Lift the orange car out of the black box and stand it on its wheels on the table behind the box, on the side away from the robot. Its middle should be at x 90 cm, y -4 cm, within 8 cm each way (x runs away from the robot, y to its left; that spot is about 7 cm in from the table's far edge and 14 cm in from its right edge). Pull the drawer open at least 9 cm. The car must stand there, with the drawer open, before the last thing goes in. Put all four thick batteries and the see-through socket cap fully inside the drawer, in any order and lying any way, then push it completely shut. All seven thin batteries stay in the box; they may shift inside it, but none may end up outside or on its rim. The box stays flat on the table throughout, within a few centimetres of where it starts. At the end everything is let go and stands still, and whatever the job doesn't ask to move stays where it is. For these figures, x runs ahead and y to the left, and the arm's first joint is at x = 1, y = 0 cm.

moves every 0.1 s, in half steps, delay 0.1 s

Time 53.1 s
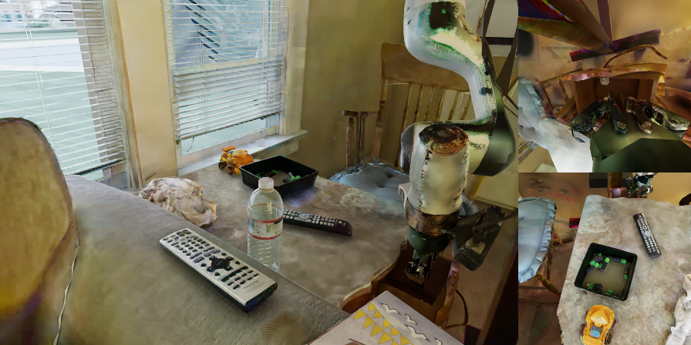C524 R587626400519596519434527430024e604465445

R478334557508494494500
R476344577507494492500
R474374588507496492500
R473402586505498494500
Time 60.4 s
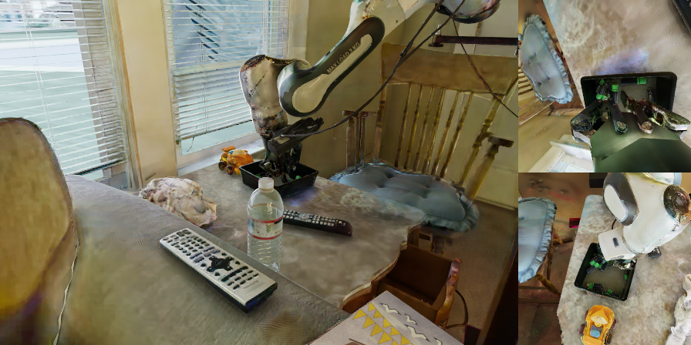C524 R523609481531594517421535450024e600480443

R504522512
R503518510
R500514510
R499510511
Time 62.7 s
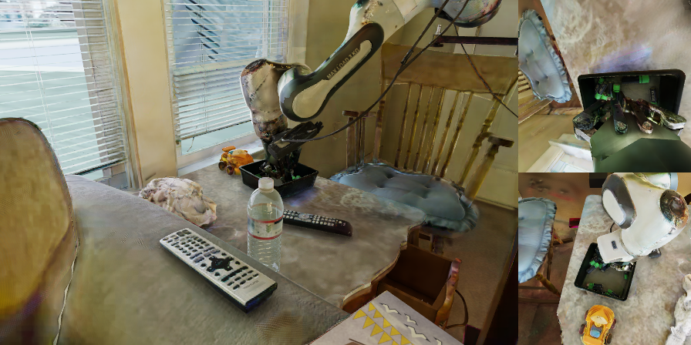C524 R522610482529594519421535450013e599481443

R492376496
R507406492498502494490
R522446486495500494490
R528476481495500494490
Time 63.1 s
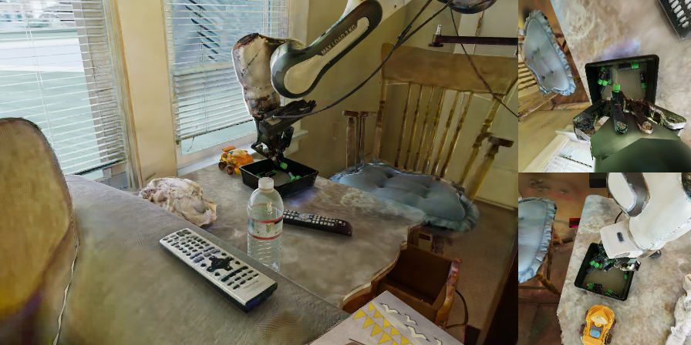C524 R516596484528594521420535452013e599475442

R530486480492500493490
R528484484494500495490
R520480487495500496490
R513480490
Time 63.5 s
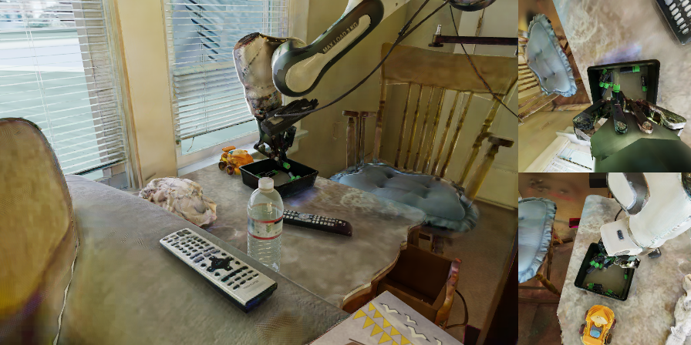C524 R519596483530594519420535451013e600473443

R507484492
R502490496
hold
R497504500
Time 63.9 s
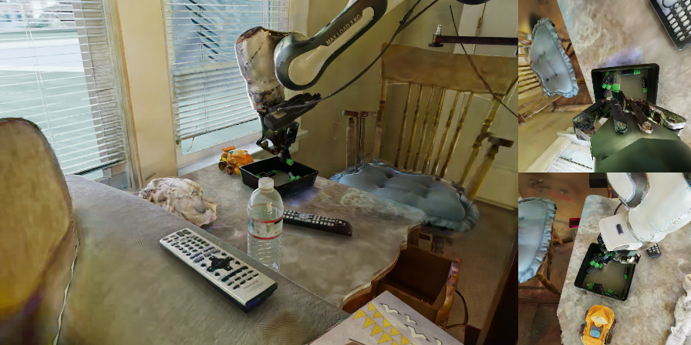C524 R520593482530594518421535451013e601471444

R498506501
R497506502
R497506502
R497506502
R497506502
R497506502
R497506502
R497506502
R514504479498498501490
R531504456496496505490
R547502433495494509490
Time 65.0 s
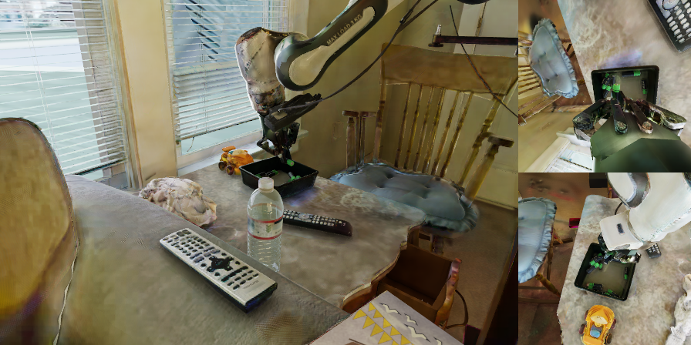C524 R521594481531594518421535450013e602470444

R544492443497494510490
R553482441497494510490
R558476435499492511490
R564476425499492511490
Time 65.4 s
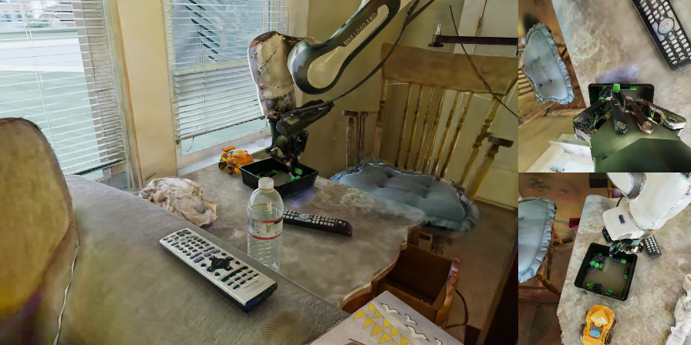C524 R526596472527595513421530446013e607466447

R554476438502494509490
R557476436502492509490
R559476432500492510490
R564478423500492513490
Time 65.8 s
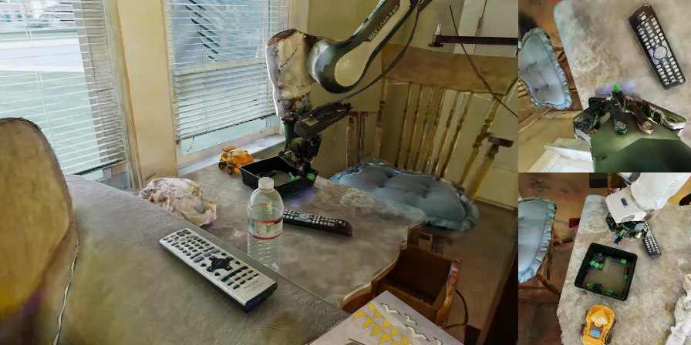C524 R533596463523597511423525442013e613459449

R555478440500494510490
R556478439500494510490
R557476436499494511490
R561476425498492514490
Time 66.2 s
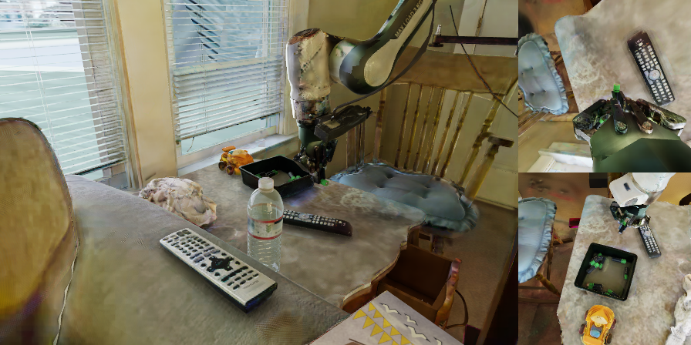C524 R540596453519598509424521439014e618454450

R550476441500494510490
R555476440500494510490
R554476436499494511490
R559478426498492514490
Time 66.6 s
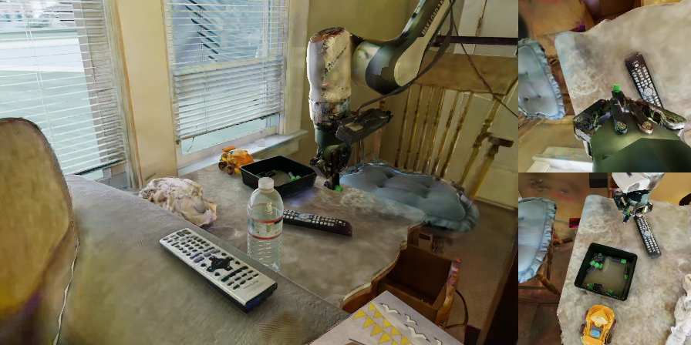C524 R548595442514599506426515435014e623449450

R549478442500494510490
R553478441500494510490
R552476437499494511490
R558476428498494514490
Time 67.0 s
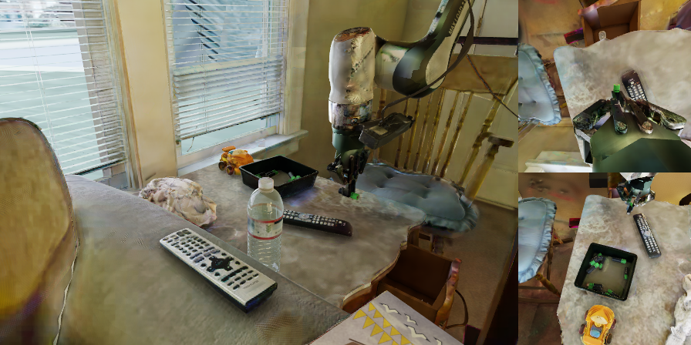C524 R554595434511599504427511432014e626445450

R549476442499496511490
R553478441499496511490
R554478438499494511490
R559480429497494512490
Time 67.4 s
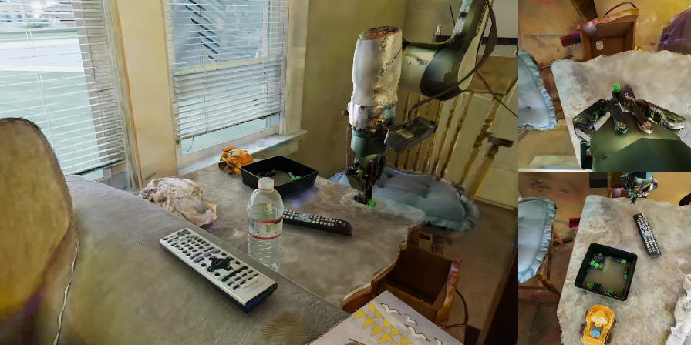C524 R561595423506600502430505429014e629442449

R550480444497496510490
R554488446497496510490
R560496446497496510490
R568502437497496510490
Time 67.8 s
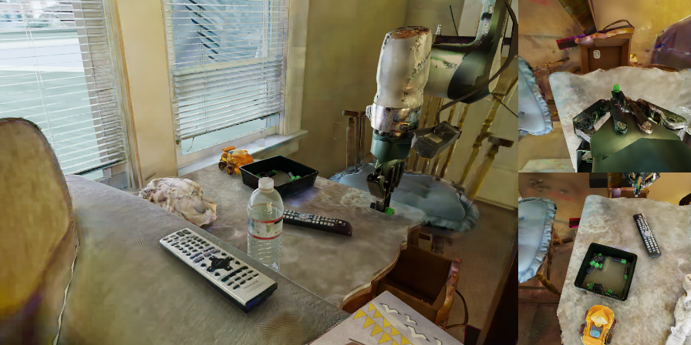C524 R568595414502600500432501426014e631441449

R556500452496498508490
R557508453498500507490
R559518455
R565530447
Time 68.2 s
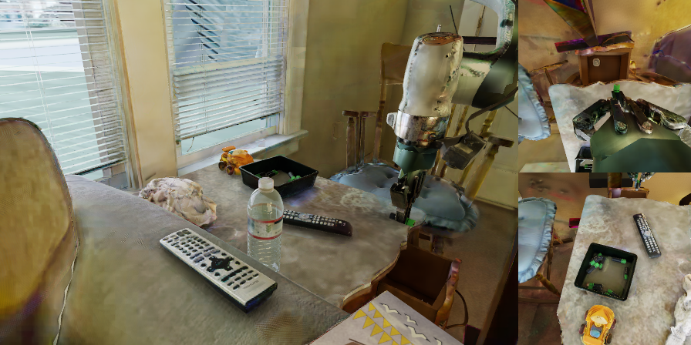C524 R577597408500600500434500425014e632442450

R553524454
R545542457
R540556464
R542570463
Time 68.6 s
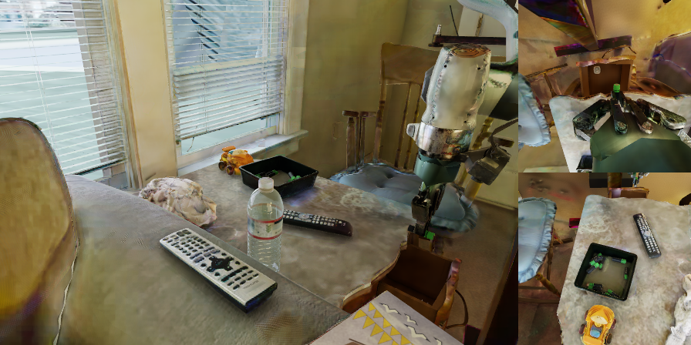C524 R584601403499600499434499425014e632445452

R531586466
R514598472
R498600478e488618534
R491604482e486622528
